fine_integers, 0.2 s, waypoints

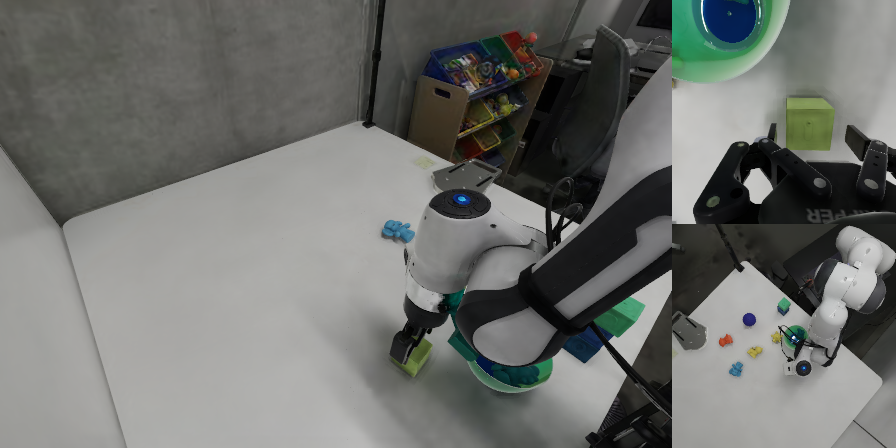R 490 245 60, -1 -1 -100, -33 94 -1, 81. Camera 283 534 641, 66 -36 -66, -46 -89 2
49044,24536,5951,5287,-30844,145,8108

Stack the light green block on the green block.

49148,24461,4034,5462,-30966,4,8066
